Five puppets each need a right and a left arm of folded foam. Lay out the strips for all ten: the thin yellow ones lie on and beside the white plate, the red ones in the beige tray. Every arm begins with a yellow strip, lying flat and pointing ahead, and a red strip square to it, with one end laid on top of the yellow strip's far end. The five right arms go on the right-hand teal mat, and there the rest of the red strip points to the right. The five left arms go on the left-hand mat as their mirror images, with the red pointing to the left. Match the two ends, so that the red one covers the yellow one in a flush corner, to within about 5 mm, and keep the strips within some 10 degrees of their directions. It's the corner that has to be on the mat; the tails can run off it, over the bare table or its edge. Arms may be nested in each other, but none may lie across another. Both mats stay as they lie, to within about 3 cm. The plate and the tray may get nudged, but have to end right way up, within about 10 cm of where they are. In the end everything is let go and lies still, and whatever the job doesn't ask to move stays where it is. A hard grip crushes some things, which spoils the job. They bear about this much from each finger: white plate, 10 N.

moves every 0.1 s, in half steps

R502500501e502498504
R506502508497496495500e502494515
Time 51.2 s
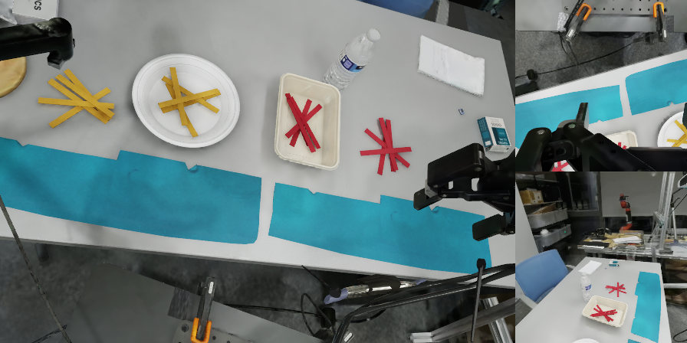C561 R593608289484598491405487528089e550526189

R513506519491492489500e505486534
R521510534485486481500e510478559
R529514552480480474500e516470585
R532518573475476468500e520466613
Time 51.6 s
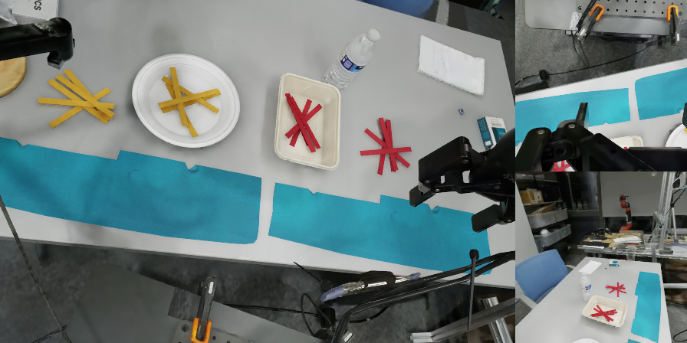C561 R595610292493598484402497522089e550523195

R530526593472470465500e525466636
R525534615469464462500e529470658
R512546635469458462500e533478678
R495562655469450465500e537490692
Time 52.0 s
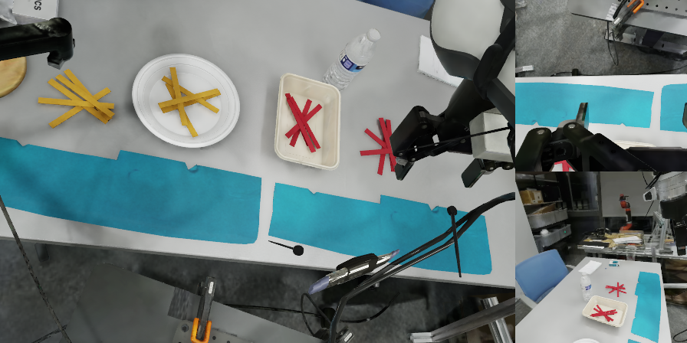C561 R596615306516594471401517501089e553520214

R471578673472444468500e538506703
R446598686474440472500e540524710
R415616694479436479500e539544714
R383634695482434487500e537564713
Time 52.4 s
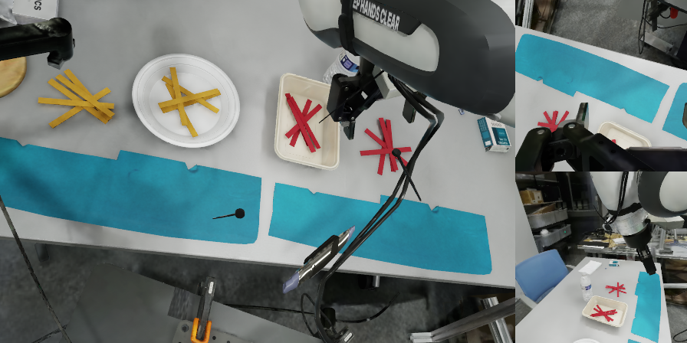C561 R586629330540586469411529465089e557522240

R353650690487434497500e534584708
R393610638492456501500e529570650
R377616629496458507500e527582643
R351620628498456514500e525596639
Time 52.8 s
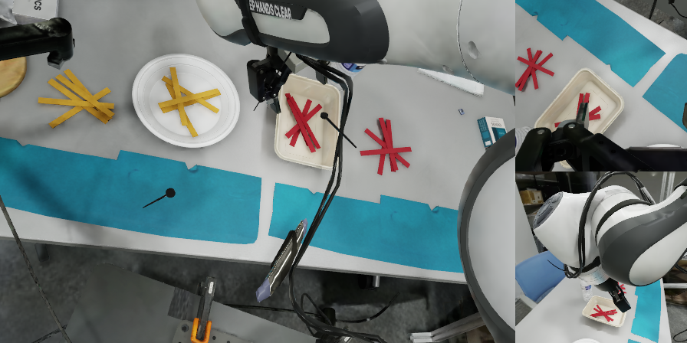C561 R565649350548585477425526440089e560532264

R305632629503450521500e522616642
R346600597503466518500e519594609
R331604586503470524500e517606605
R323600584503472530500e515618601
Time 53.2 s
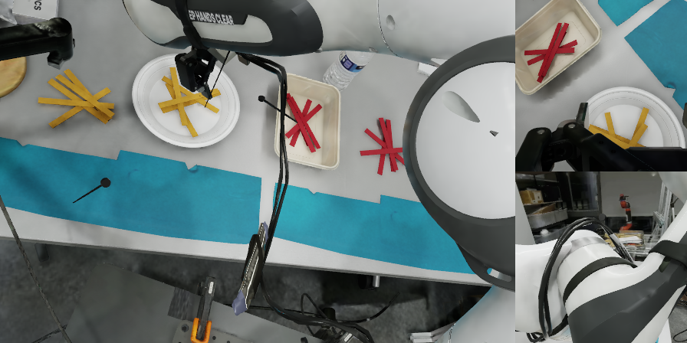C561 R538665362543589488438520424089e562545280

R294602583507472538500e514634600
R280598576507476543500e512646596
R289590568507482543500e510650586
R311576561507490543500e508646573
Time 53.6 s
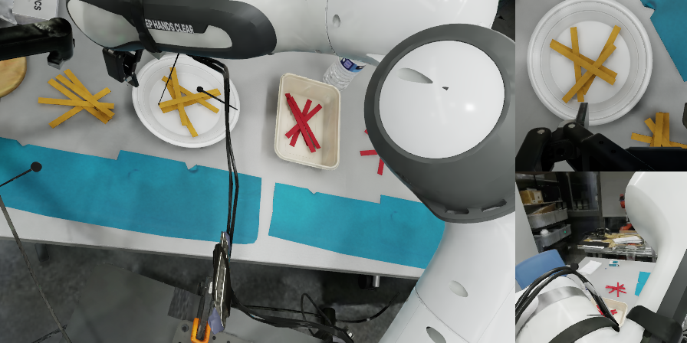C561 R506678370527596497448512415089e562562292

R337562556506496542500e505638558
R363550553504500541500e503626545
R388538549504504535500e502610534
R412528543503506530500e502594525
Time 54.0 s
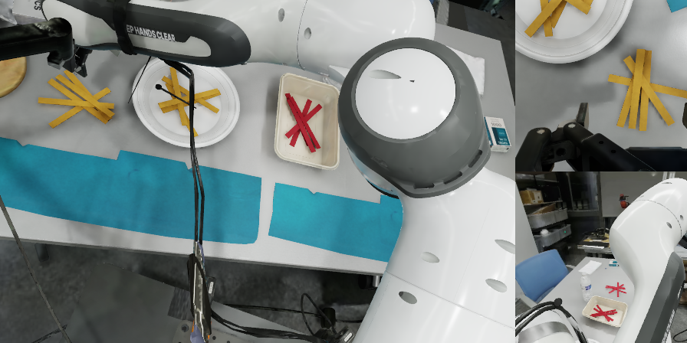C561 R487685375511599499449504414089e563578298

R434520536502506523500e501574517
R458514527501506517500e501552511
R479506521502506510500e500530506
R490502518503504505500
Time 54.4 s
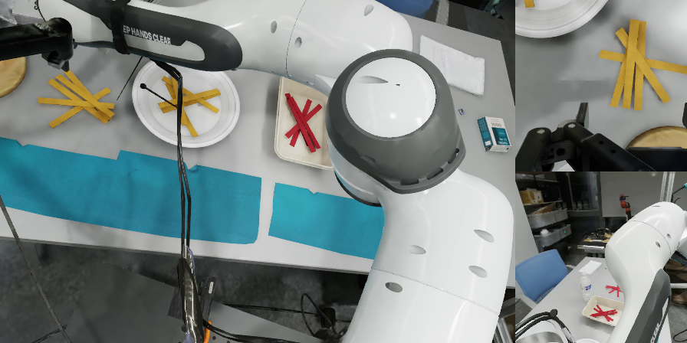C561 R479688378501600498447499415089e562586301

R495496514
R497494513
R498494511
R499496510
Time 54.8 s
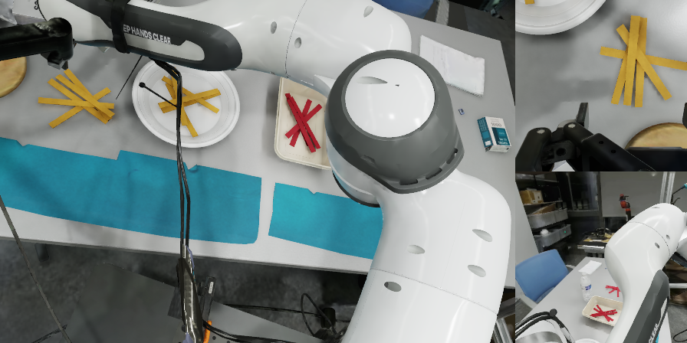C561 R479688379501600499447499415089e562587301

R501498508
R500500506
hold
hold
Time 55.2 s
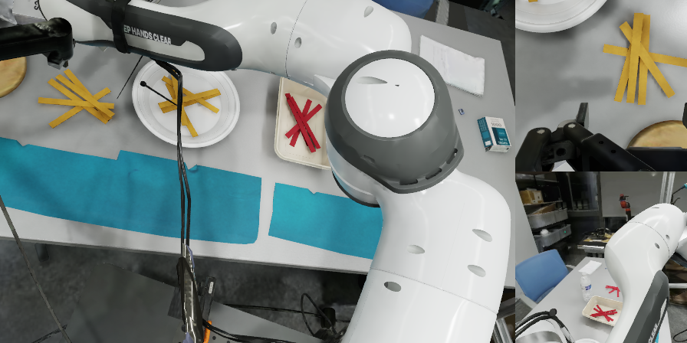C561 R479687380500600500446500416089e562587301

hold
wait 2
R511510488500500500460
R520522477500500500460
R531540461500502500460
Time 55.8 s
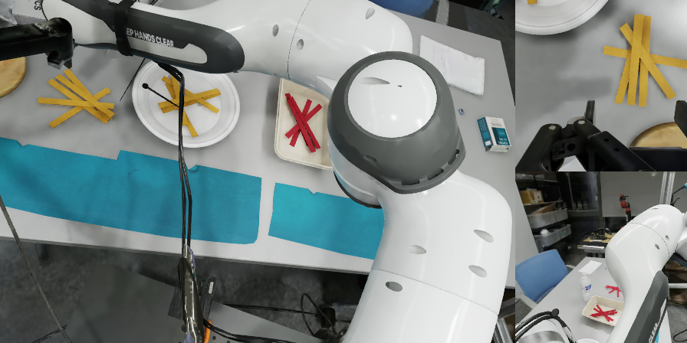C561 R480689379500600500446500416073e564588301

R542552449500502500460
R547562443500502500460
R550564443498502499468
R545566446498502499478
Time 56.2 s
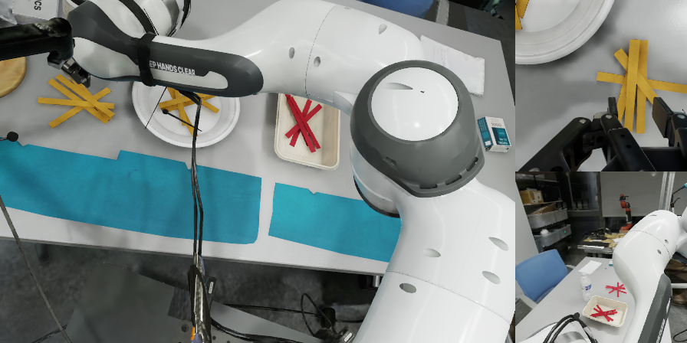C561 R485698373499600499444499417035e571589300

R538562454501502498487
R526550464
R518544473
R513538482
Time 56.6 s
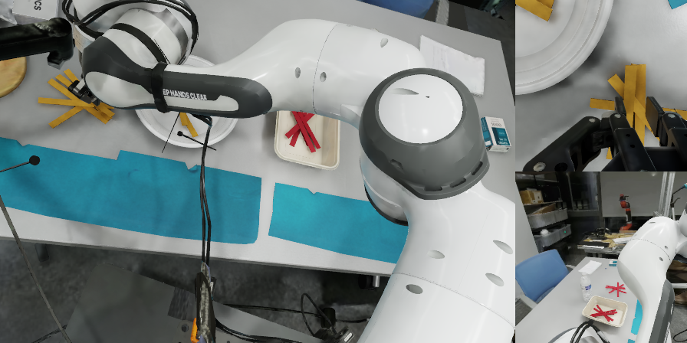C561 R489706368499600500444499417027e574591299

R512534489
R509532492
R508528494
R507522495
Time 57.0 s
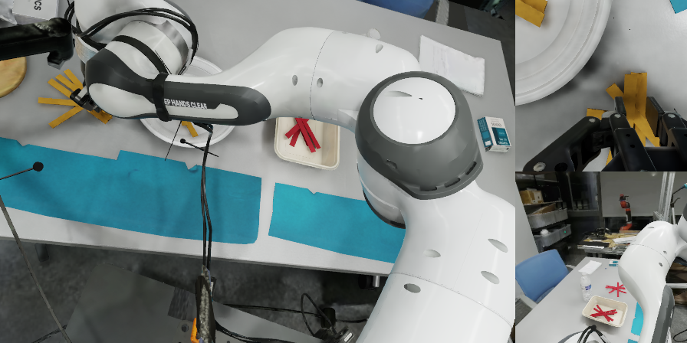C561 R489710367499600499444499417027e575593300

R507520498
R506520500
R506518502
R506516502
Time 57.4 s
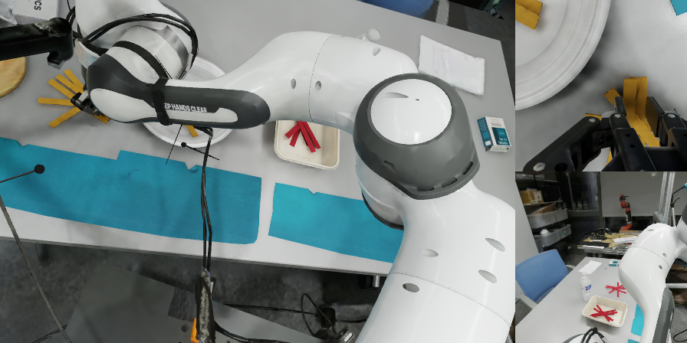C561 R489712366498600499444499417027e575594300

R505514504
R505512504
R505510504
R505510504
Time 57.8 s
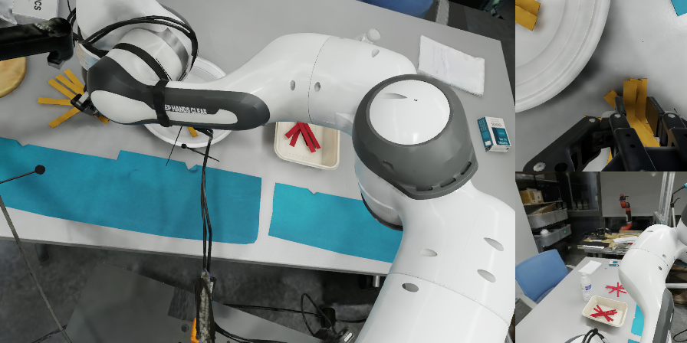C561 R489713366498600499444498417027e575595300

R505510504
R503508505
R502504504
R502500504
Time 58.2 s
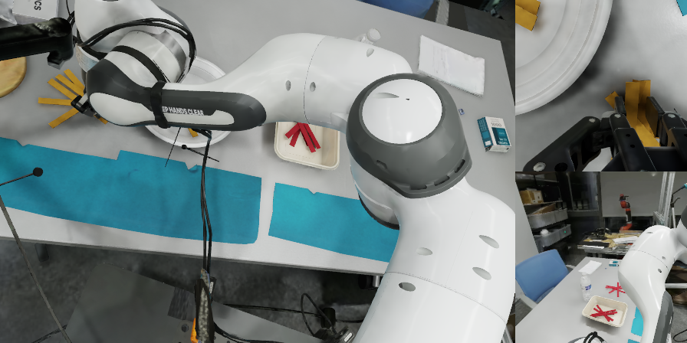C561 R490714367499600500444499417027e573595300

R503498503
R504496501
R506496500
R504496498
R504496498
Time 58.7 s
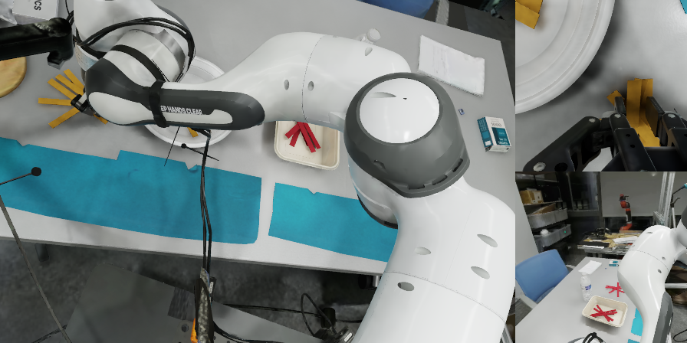C561 R490714367500600500444500417027e573595300

R503496497
R501498496
R501498496
R500500494
R500500494
R500500494
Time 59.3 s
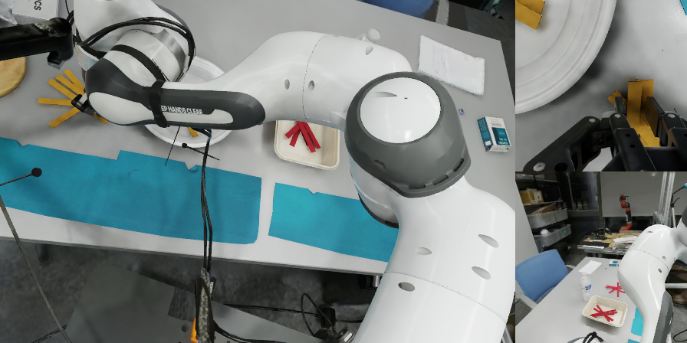C561 R490714367500600500444500417027e573594300

hold
hold
hold
hold
R500500500499500502474
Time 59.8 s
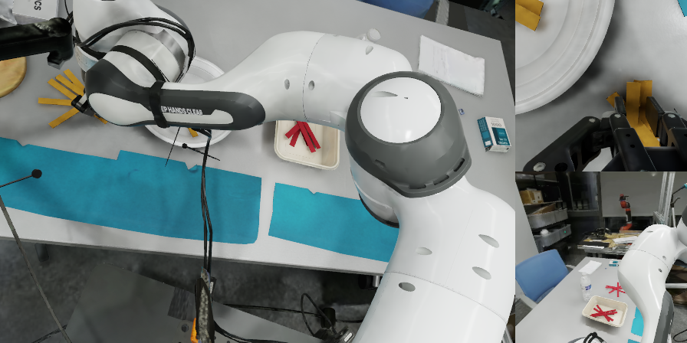C561 R490714367500600500444501417027e573594300

R500500500499500502474
R500500500499500502476
R500500500499500502486
R500500500499500502489
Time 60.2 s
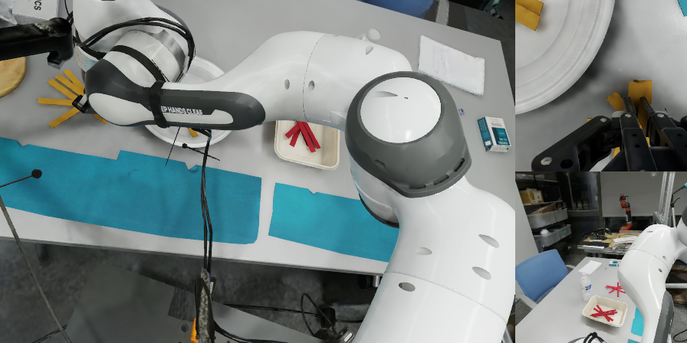C561 R490714367500600500444500417011e573594300

R500500500499500502489
R499500502499500502489
hold
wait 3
R500478503
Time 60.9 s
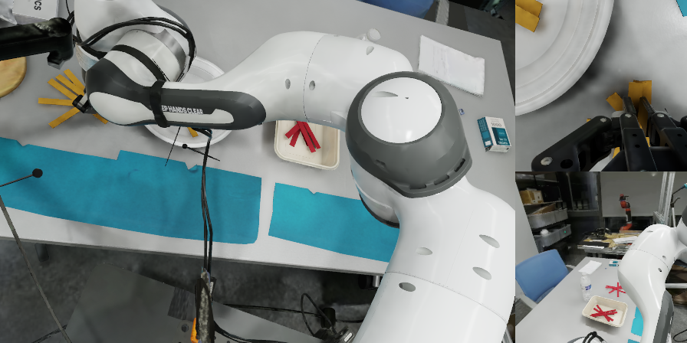C561 R490714367500600500443500418011e573594300

R500456503
R518426489500506500490
R536404473500514497490
R565416450498520496490
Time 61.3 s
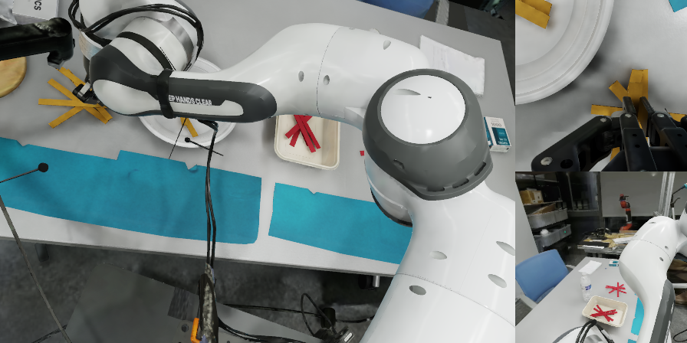C561 R491705368497600500441499419011e577589298

R585438433498524493490
R594466423498526493490
R592482419497526495490
R584488422500526497490
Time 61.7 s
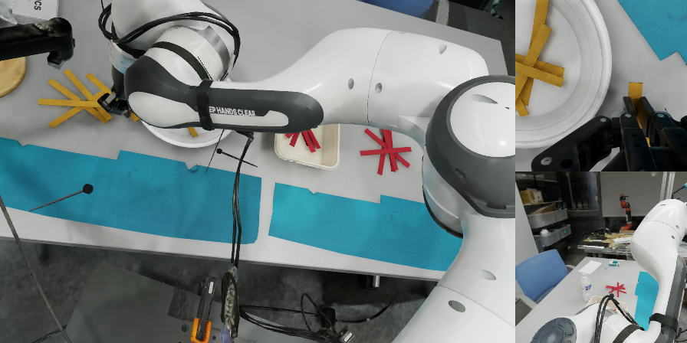C561 R504701359499600498431498427011e587581293

R579488428501528498490
R576488434504528498490
R578486438505526497490
R578486441507526495490
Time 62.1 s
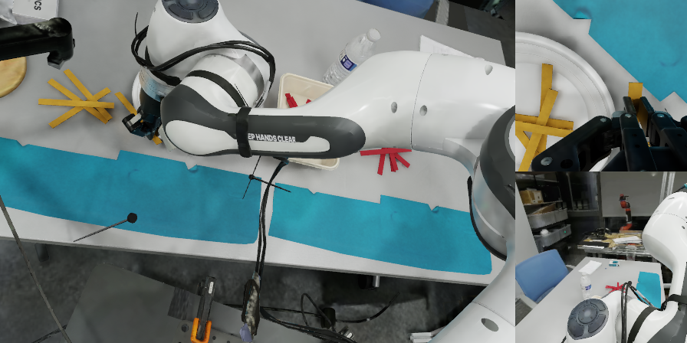C561 R516701349498600496422496438011e597575286

R580488442507524495490
R580488442507524495490
R578488444508524497490
R580488445508526497490
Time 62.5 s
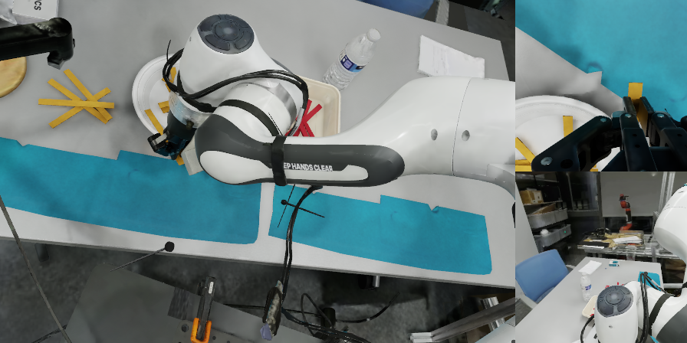C561 R528701341498600496414497449011e605570279

R580486445508526497490
R579486447507526495490
R576486447507524495490
R574486448507524495490
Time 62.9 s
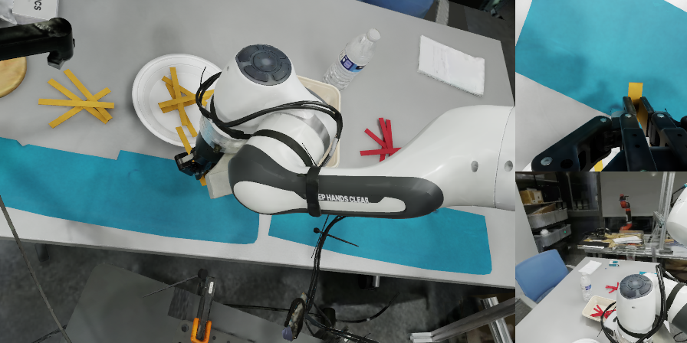C561 R540701332498600496408497461011e611565270

R576486450510524495490
R576486450510524495490
R577486448508524497490
R576486450507524495490
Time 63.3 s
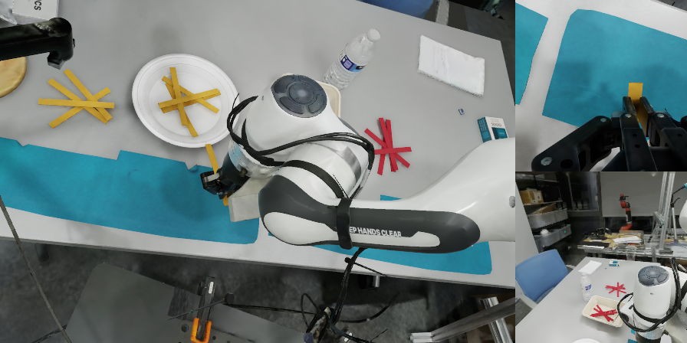C561 R552700323498600496403497474011e615560260

R576486450507524495490
R573492453507524495490
R573498453508522497490
R565516459508520497490
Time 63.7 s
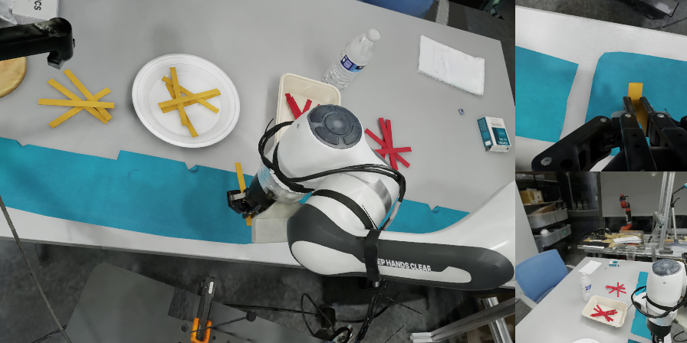C561 R564701315499600497401498487011e617556251

R553526467508518497490
R535526478507512498490
R517530493507506498490
R503530505507502498490
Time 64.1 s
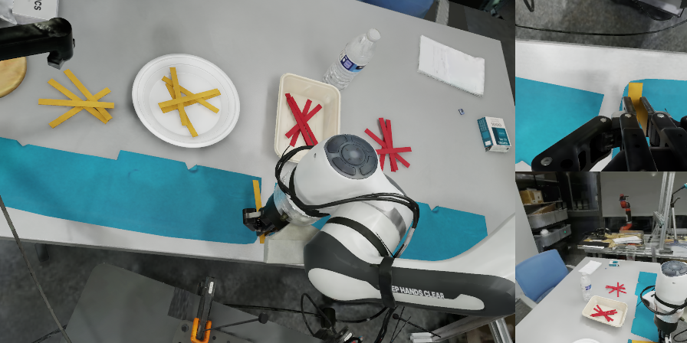C561 R572706309500600497400500494011e619556248

R495530512506500500490
R490530518507500501490
R487528524507500501490
R488524526507498501490
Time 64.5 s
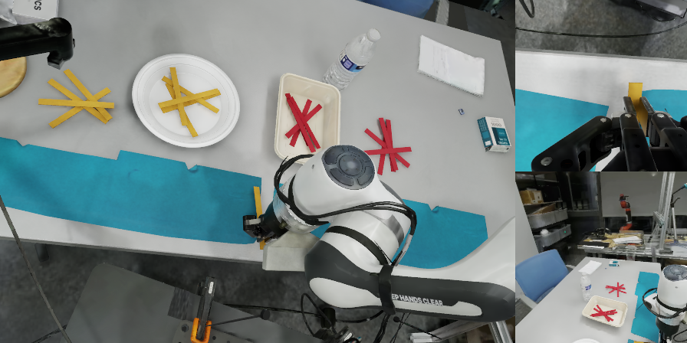C561 R573710307500600497400500495011e621558248

R486522528507498501490
R486522528507498501490
R486524528506498500490
R488524526506498500490
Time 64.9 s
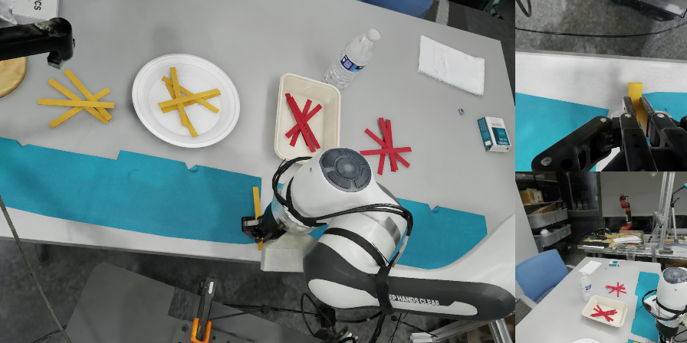C561 R573712307500600497400499495011e622561249

R488518526506498500490
R488512526507498498490
R489508525507498498490
R489506525507498498490
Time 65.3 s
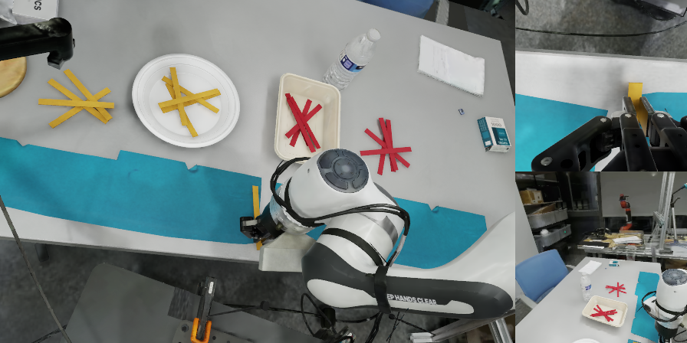C561 R572713308500600497400499495011e622562250

R490506523506498500490
R490506521
R492504515
R496502507
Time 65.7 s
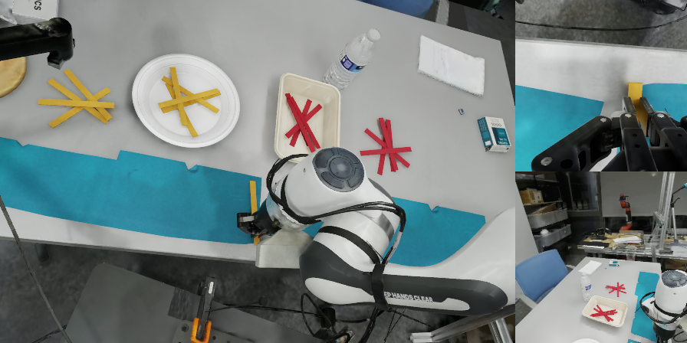C561 R571714310499600500400499494011e622564251

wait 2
R503498497
R503498497
R503498497
R503498497
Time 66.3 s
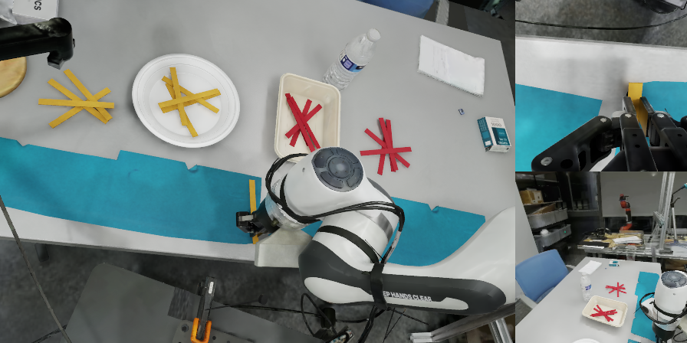C561 R571715311499600500400499494011e623565251

R503498497
R501498498
hold
hold
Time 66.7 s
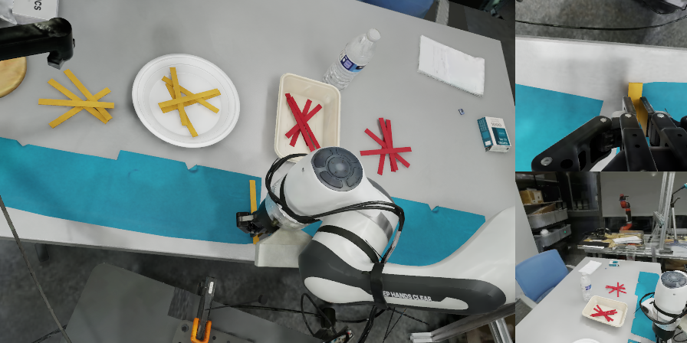C561 R571715311500600500400500494011e623565251

R501496498500500500514
R500496497500500500510
R500498497500500500510
R501498496
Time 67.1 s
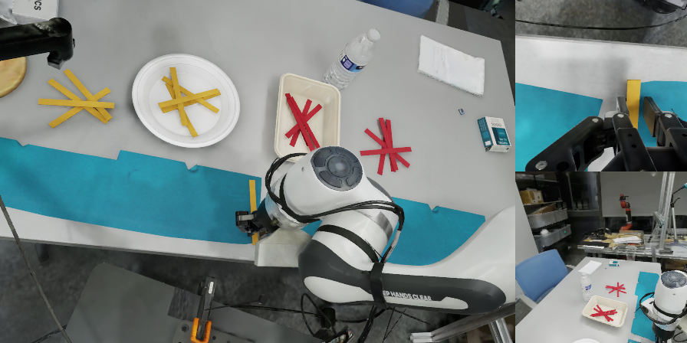C561 R571714311500600500400500494022e623564251

R500476497
R500456497
R479432511500490500500
R462416520498480499500
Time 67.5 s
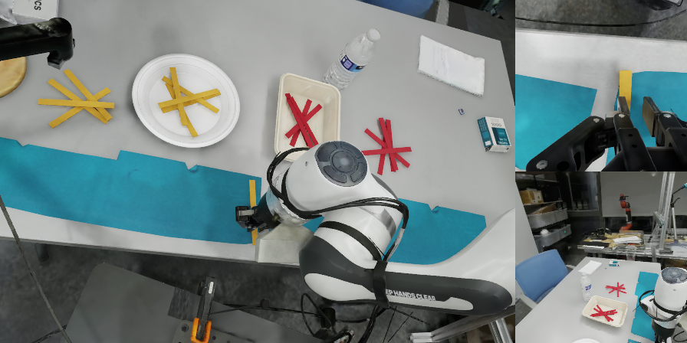C561 R569711312498600501400498494021e622563250

R445416529498466496506
R436424537497458495506
R433434540497454495505
R431442543497452495500
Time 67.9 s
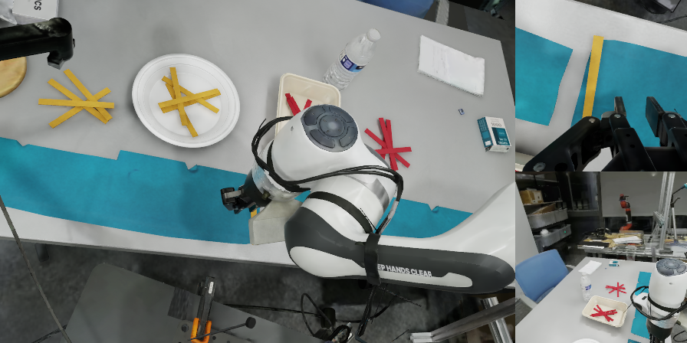C561 R558697318499600501403499475027e617555251

R429450547497452497500
R431454551497454497500
R451468544498466499500
R449472549498466499500
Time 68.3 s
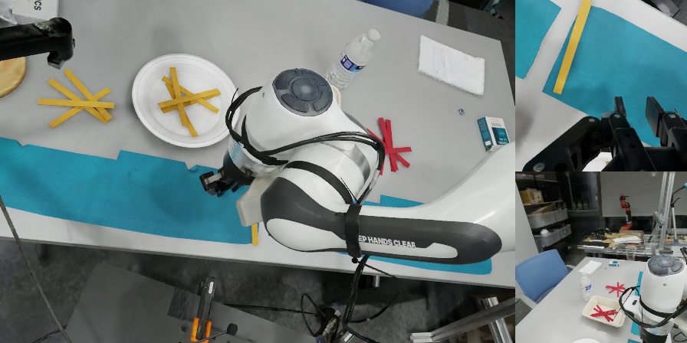C561 R548691323500600501410500456027e613553256

R442476551497464500500
R432478557497460500500
R419482562499460502500
R412490564497458503500
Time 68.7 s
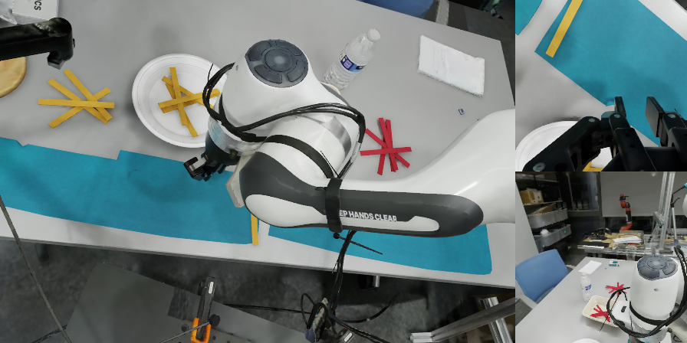C561 R539687330502600502420503440027e609554262

R409498564496458505500
R409504564496460505500
R409506564495460506500
R411510563493460505500
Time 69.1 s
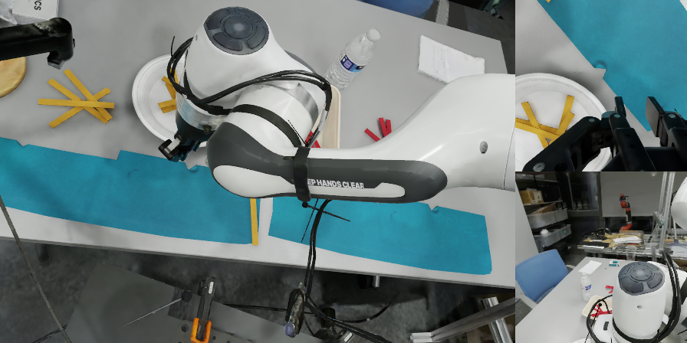C561 R527685338502600503434503425027e604558271

R411512563493460505500
R411514563493458505500
R411516563493458505500
R412518561492458503500
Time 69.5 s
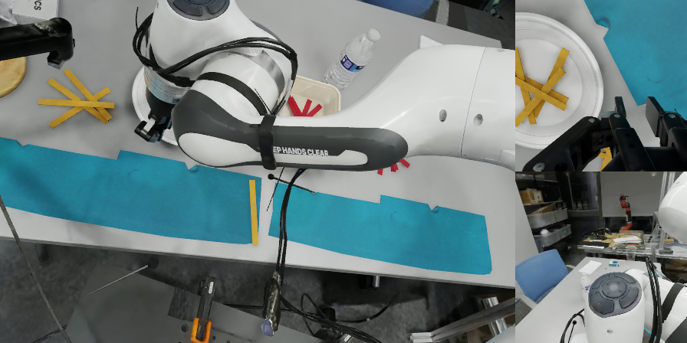C561 R516685346502600503450503413027e598564280

R412518561492460503500
R410518560492460503500
R410520560493460502500
R410520560493458502500
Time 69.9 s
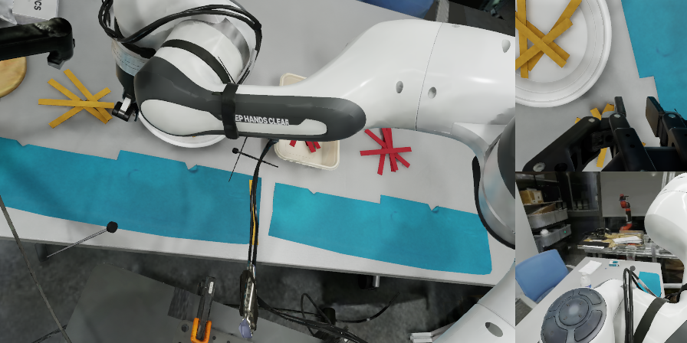C561 R504685354502600503468503405027e591570287

R410522560493458502500
R412522558492458503500
R412522558492460503500
R414522555493460502500
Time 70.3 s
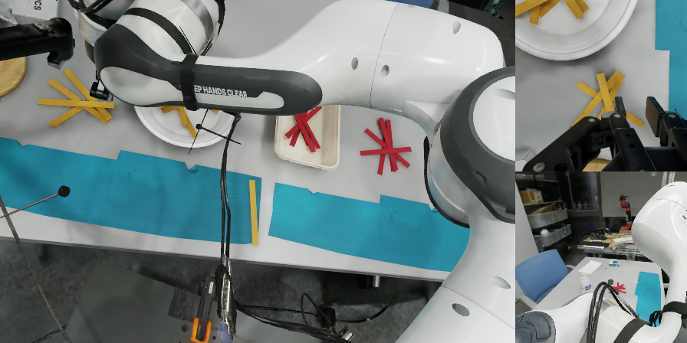C561 R492684361501600503488503401027e582575294

R421524551493464502500
R435524541493470502500
R446524535493478502500
R455524530493482502500
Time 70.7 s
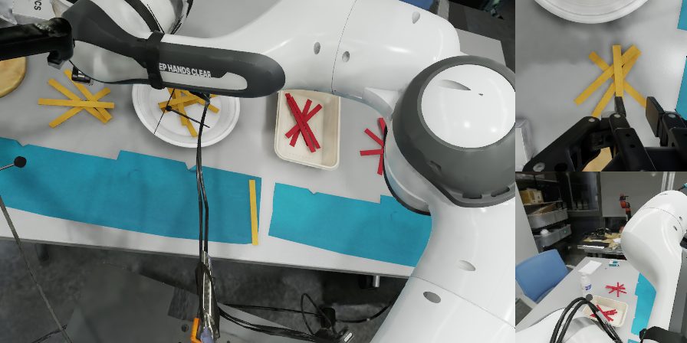C561 R483685367501600503501503400027e574580297

R462522525493486502500
R467522519493488499500
R470522516493490499500
R475522513494492500500
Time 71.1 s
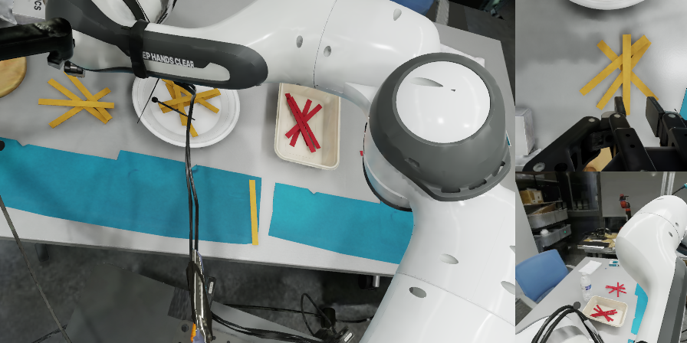C561 R479685370501600502505502400027e570583299

R477522511494494500500
R478522510494494500500
R478522510494494500500
R481520507494494500500
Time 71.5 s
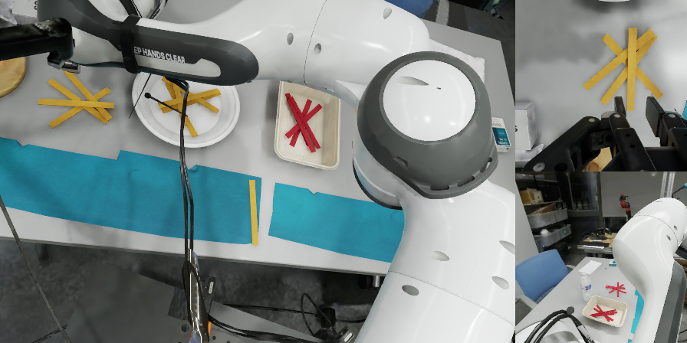C561 R477685372500600503506502400027e568584299

R485520505494496500500
R489520501493496499500
R492522501493496499500
R493522499494496500500
